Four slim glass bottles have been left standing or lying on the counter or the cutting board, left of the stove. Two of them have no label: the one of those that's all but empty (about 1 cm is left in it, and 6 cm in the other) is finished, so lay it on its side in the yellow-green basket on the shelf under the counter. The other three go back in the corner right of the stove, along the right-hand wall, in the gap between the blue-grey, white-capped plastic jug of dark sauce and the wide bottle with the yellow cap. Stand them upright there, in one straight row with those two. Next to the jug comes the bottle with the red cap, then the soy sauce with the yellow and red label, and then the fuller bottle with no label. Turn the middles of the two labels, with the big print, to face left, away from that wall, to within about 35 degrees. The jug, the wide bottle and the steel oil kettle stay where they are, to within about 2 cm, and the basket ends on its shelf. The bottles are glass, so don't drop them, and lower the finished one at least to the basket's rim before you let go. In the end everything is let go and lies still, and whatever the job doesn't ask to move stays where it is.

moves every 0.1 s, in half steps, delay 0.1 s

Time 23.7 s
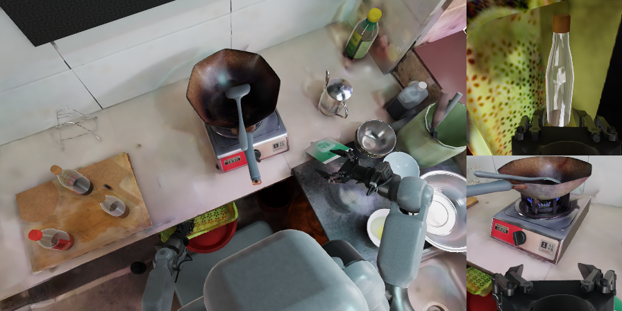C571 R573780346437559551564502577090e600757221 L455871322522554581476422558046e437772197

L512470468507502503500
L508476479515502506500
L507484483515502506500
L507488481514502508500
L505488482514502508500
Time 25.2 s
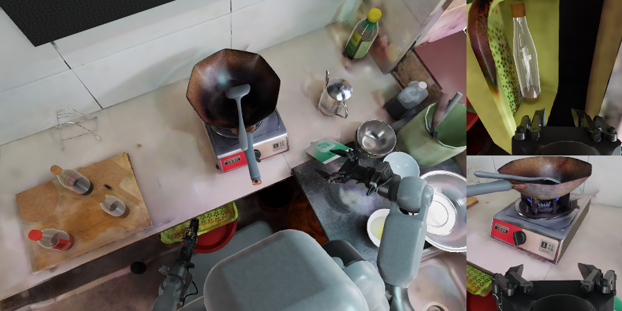C571 R573780346437559551564502577090e600757221 L461854306522524594491404527045e436769180

L522488459487506495500
L521486461483506493500
L516484465482506495500e492476454
L517480468486506497540e495478457
L513482471488504498540
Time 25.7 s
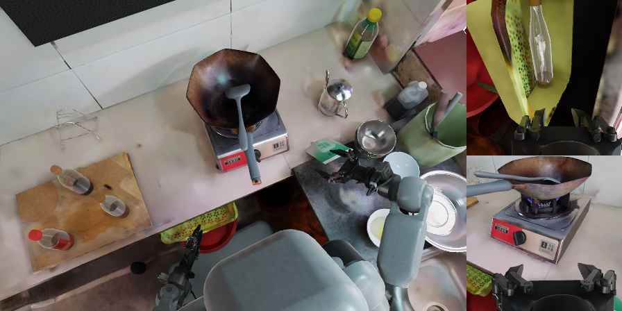C571 R573780346437559551564502577090e600757221 L466852296528536589489409540050e432763169

L512486475491504496534
L510490480494502498516
L507498481496502500506
L507500483
L504500484496502500500
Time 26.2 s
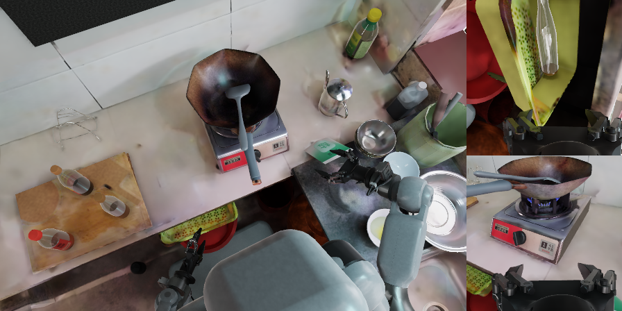C571 R573780346437559551564502577090e600757221 L468850291531541586489412546087e431760164

L507502483
L506500485496502499500
L505500487
L501500492
L501502496
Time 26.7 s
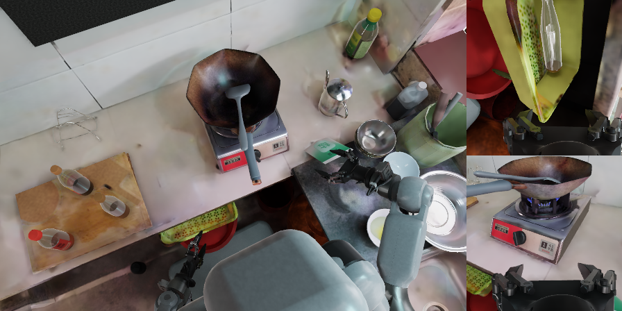C571 R573780346437559551564502577090e600757221 L470850288532543584489413548087e430758162

hold
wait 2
L495500496499502502500e497498497
L479498494503500510500e497492490
L454492491505500519500e499488480
L435486485509500527500e501480470
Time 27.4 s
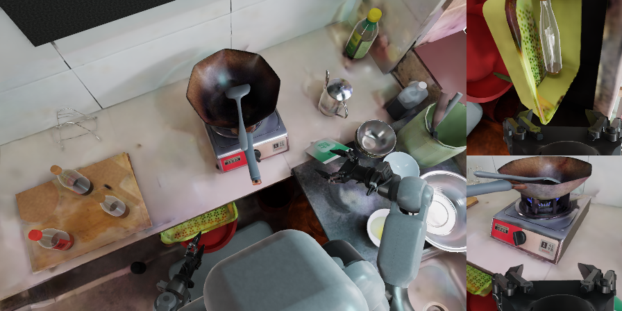C571 R573780346437559551564502577090e600757221 L467850287531543585493412547087e430757160

L414478484512498537500e499474465
L402470477513500544500e499470459
L394458474514504548500e500464455
L387448471516504553500e498458454
L387436471518508558500e497454454
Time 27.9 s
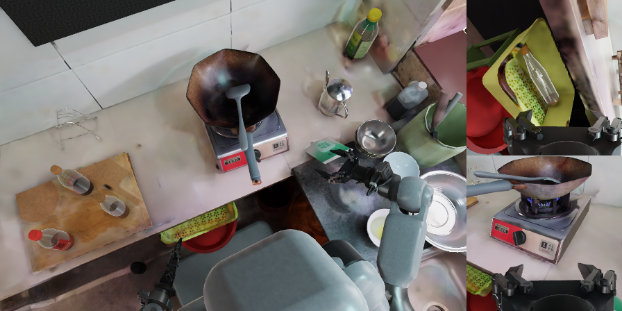C571 R573780346437559551564502577090e600757221 L443843281516543589529412537087e430750151

L395430468517514562500e496450455
L401420468516518564500e493448457
L413414469515522566500e492446458
L428414470514524563500e493446463
L444416472513528561500e491446467
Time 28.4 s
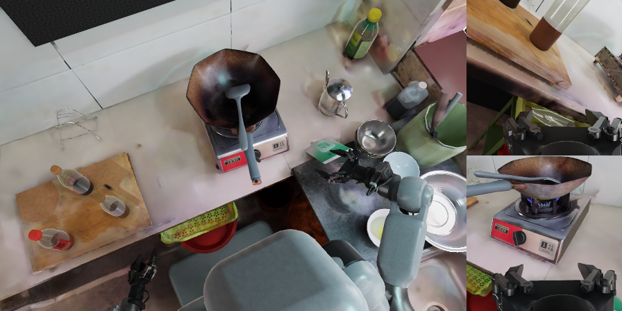C571 R573780346437559551564502577090e600757221 L419824272508536593579440516087e428737140

L461422474509530559500e490448470
L473430477507530554500e490452477
L485440479507532548500e490458481
L492452482506528541500e491464486
L495464485503522531500e492470488
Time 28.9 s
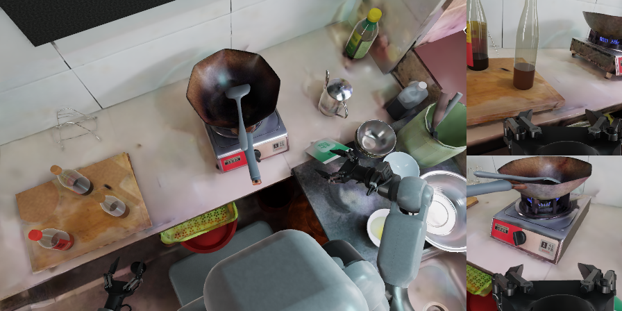C571 R573780346437559551564502577090e600757221 L410807266517535592598485488087e426725133

L500474489502518522500e494478493
L500484494501512513500e497488497
L501492498500504506500e499494497
hold
hold
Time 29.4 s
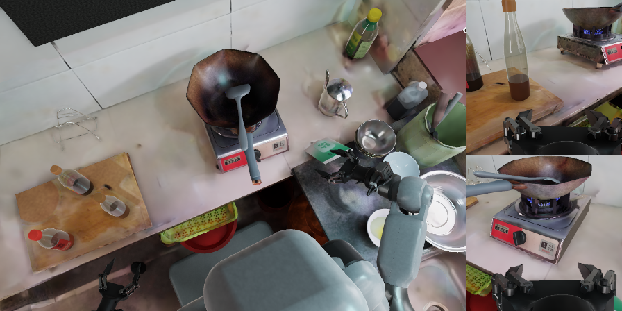C571 R573780346437559551564502577090e600757221 L410803264521537590597500477087e425721132

hold
hold
R499494502503498499500e508494501
R496474509507492494500e533480504
R487450516513482488500e568456513
R469428520520472482500e596430524
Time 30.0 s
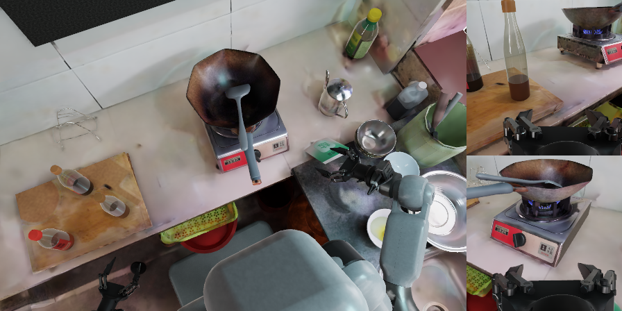C571 R573776348437559551561498579090e605753222 L410803264521538590597500477087e425721132

R442420516522462483500e612408537
R407418507520454486500e618388554
R375424490517448489500e615372575
R344436465510444495500e601364593
R328452440501444503500e582364609
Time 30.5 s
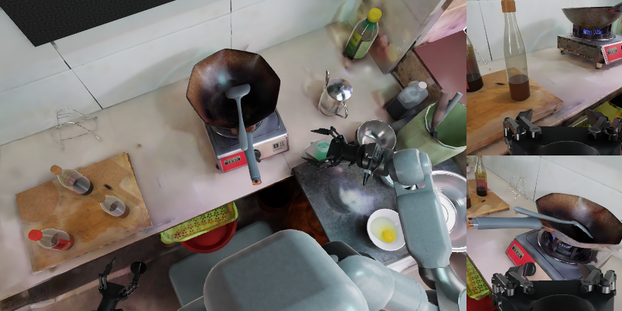C571 R551754350425555538530477593090e630730234 L410803264521538590597500477087e425721132

R325468415493448508500e558372617
R335482400487452512500e537388620
R353490394482458512500e517408616
R382496401480468512500e503430602
R412498417482476508500e497452580
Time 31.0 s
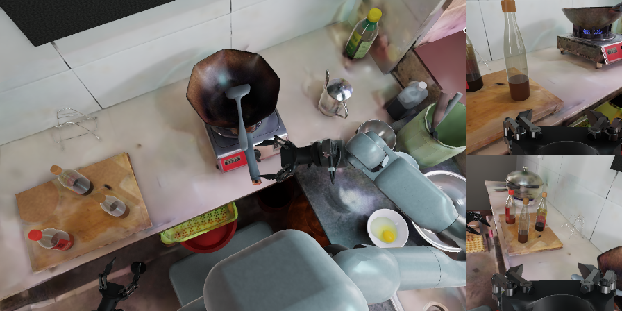C571 R510744330411546502495485599090e641703260 L410803264521538590597500477087e425721132

R450504446488486504500e495472552
R479504477495494502500e498488523
R495502492
hold
hold
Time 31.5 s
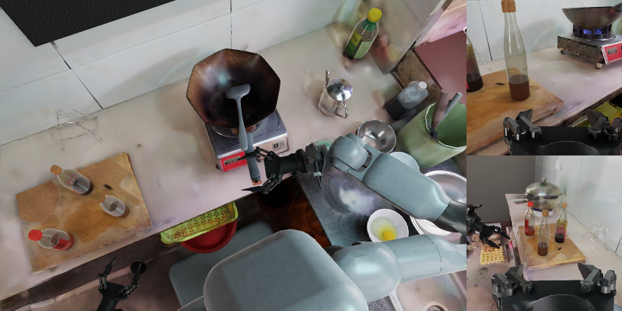C571 R501744321410542491487491599090e641697270 L410803264521538590597500477087e425721132

hold
R497502501e499498508
R492506510501498498500e495492524
R483512521501496496500e490484548
R470516533502496494500e483476573
R456522537503496493500e471472592
R441526537503492493500e459474606
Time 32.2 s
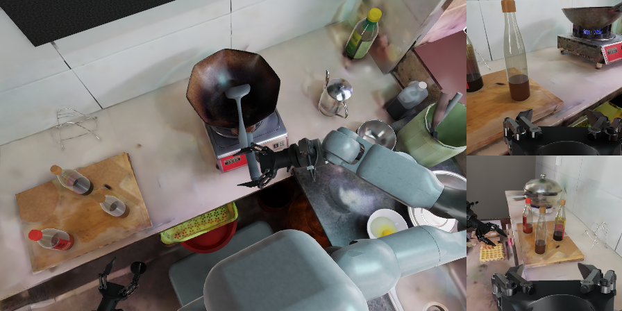C571 R497747326411545491485491599090e638694281 L410803264521538590597500477087e425721132

R422530536502490494500e442478621
R402532533503490497500e427486628
R381534518500488500500e409494630
R364534507499488502500e393504628
R348532493499488504500e378518620
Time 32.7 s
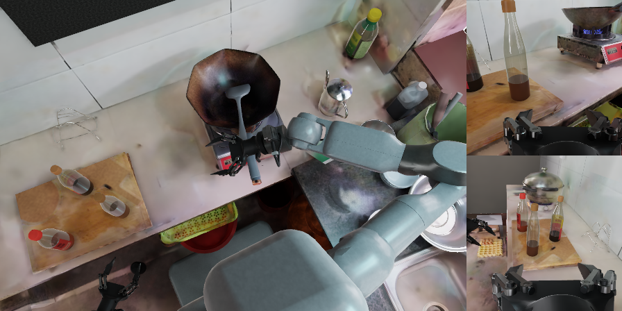C571 R474754336413547487480489597090e621691309 L410803264521538590597500477087e425721132

R337530471495488507500e366532607
R331526454495488509500e359544591
R329524438492490510500e355552575
R334516425489490513500e358556557
R346512415487492512500e365558538
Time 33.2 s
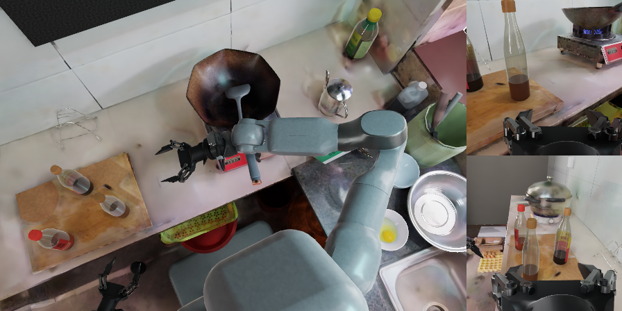C571 R434760329411540479474492596090e590699332 L410803264521538590597500477087e425721132

R361508416487494510500e377556523
R380500417489494511500e392552512
R403496430490496509500e411544502
R429496445491498507500e436532499
R457496466494500504500e460520497
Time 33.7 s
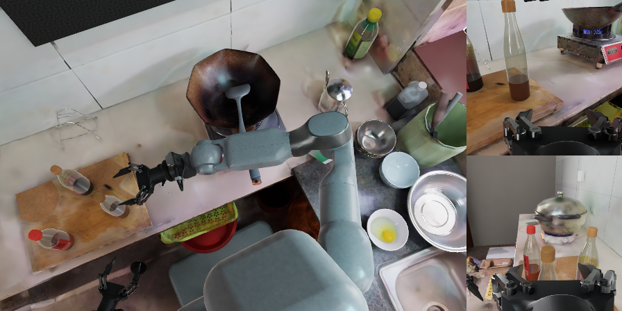C571 R405761312408530473471499596090e564711337 L410803264521538590597500477087e425721132

R482498485e484508498
R494498498
R499500504
hold
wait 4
R477508500500500500476
